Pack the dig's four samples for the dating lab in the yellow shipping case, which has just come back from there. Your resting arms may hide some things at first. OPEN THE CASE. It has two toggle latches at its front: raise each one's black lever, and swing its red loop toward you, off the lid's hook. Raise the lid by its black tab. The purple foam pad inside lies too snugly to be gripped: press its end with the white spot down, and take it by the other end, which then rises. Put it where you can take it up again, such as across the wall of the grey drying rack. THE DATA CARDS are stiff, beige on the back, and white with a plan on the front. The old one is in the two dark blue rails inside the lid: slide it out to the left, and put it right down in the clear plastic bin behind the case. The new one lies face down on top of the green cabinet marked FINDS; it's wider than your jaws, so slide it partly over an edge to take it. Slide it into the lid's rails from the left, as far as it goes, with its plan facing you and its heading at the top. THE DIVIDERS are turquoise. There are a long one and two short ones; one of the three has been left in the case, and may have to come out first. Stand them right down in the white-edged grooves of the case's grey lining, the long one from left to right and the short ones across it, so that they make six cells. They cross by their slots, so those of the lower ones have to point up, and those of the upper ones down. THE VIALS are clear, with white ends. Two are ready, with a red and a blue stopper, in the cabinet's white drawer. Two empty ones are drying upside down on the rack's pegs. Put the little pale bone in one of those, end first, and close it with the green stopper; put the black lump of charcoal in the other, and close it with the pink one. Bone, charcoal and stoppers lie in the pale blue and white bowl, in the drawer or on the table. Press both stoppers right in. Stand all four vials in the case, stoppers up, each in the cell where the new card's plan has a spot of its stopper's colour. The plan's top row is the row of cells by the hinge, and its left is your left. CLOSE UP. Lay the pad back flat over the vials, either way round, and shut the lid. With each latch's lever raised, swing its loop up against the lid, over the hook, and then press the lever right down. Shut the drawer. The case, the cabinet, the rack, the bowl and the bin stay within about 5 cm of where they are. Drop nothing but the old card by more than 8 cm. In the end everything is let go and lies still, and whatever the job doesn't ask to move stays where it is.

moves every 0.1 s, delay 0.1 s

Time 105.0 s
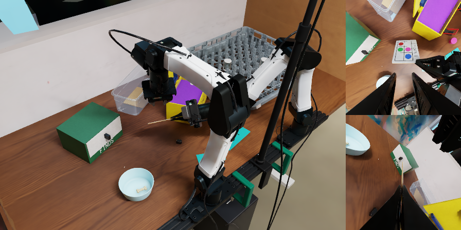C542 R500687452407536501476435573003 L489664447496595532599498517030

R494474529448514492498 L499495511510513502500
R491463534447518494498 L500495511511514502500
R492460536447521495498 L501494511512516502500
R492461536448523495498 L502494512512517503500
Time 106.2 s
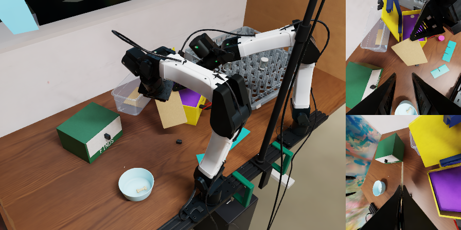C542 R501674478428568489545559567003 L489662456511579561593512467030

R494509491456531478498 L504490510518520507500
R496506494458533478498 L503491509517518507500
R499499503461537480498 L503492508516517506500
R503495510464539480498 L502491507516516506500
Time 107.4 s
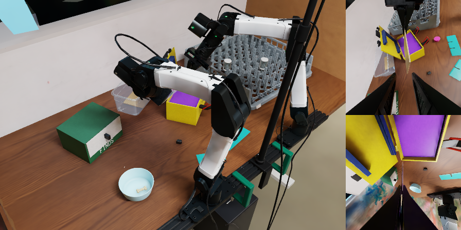C542 R513665493444581485574542448003 L491659460525558577571543444030

R499492502499504501498 L505514520502501497500
R499492502 L509516524500500495500
R499492501 L510517522499499494500
R498493502 L508518519497498494500
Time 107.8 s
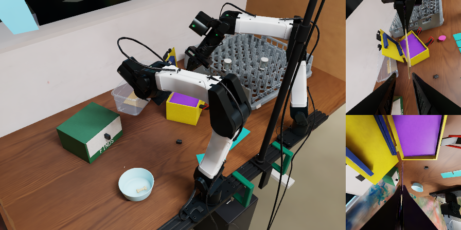C542 R513665494444581485573541445003 L493662467526555579569547445030

R498493502 L503514511496497494500
R499495501 L500510506496497495500
L498508503497497497500
L498507503498498498500
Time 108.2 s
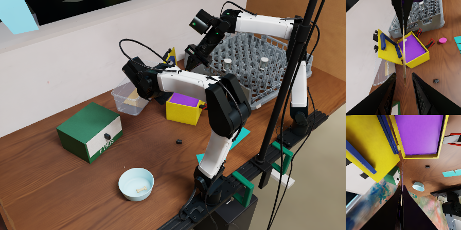C542 R512663494443581486572542445003 L494664469527555579571544445030

L499506503498499498500
L499504503
L498504503
L498502502
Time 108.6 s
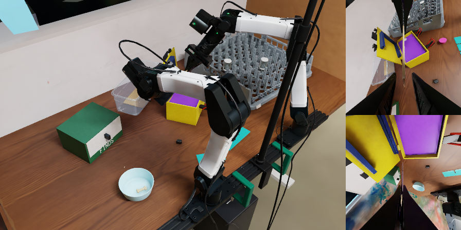C542 R512663494442581486572542445003 L494666470527556578572542445030

hold
hold
hold
hold
hold
hold
L500498501
L500498501
L500498500
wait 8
L499498500500500500470
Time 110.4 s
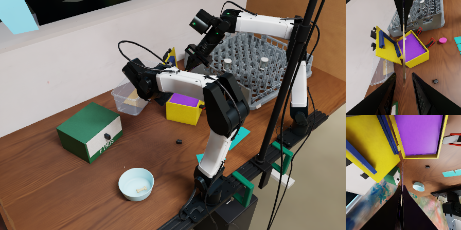C542 R512663494443581486572542445003 L494666470527556578572541445030

L499499500500500500470
L500499500500500500491
hold
hold
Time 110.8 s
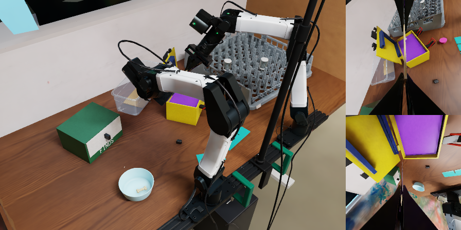C542 R512663494443581486572542445003 L494666470527556578572542445003

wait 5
R500501500500500500522
R499501500500500500522
R504495501500500500514
R508489502
R514482504505495503507 L497502498499498497498
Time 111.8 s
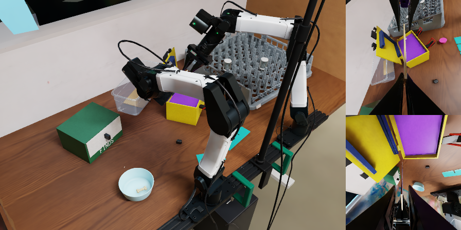C542 R513663494444581486573540444023 L494666470527557578572541445003

R517475507511491507507 L495505496498497494498
R515483509523481512500 L489511490496492485498
R511498507532472515500 L482516484494488476498
R509516508540468513500 L477520477493482466498
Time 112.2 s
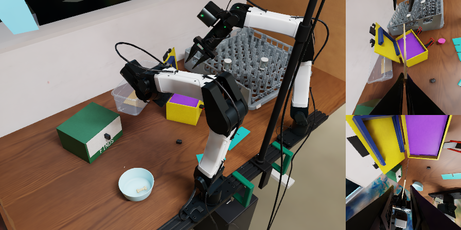C542 R516654495432573492570561463030 L491669467528558577580531448003

R509527509544467510500 L477522476493480461498
R509527509547468509500 L482517484495482464498
R509524509549469509500 L489513494497485468498
R508521507551470509500 L497506509499491479498
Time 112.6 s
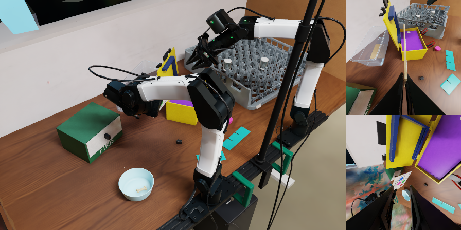C542 R516658497422562500561577516030 L484676461532554578593497464003

R506521506551471509500 L501502520501494486498
R505523504552473508500 L504501524501497491498
R505524501552474508500 L509503523499498490498
R508527498553475508500 L508505514499499491498
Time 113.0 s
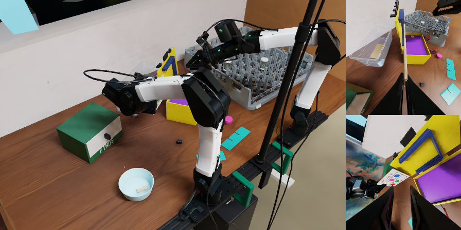C542 R515661499411545507537564567030 L482676468531551580594492468003

R509527495554476508500 L505504507499498493498
R514531492551479505500 L503504502499499495498
R517534490548482504500 L504504501499500496498
R516531490537486501500 L504504501499500496498
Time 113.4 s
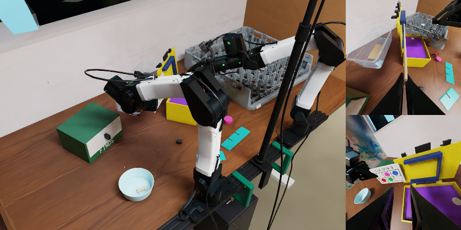C542 R517666498404528509516524596030 L482676469531550580595489470003

R514528491528489499500 L504504501499500496498
R510519494517492498500 L504504501500500497498
R507514495509494498500 L503503500
R506511496505496498500 L503503499
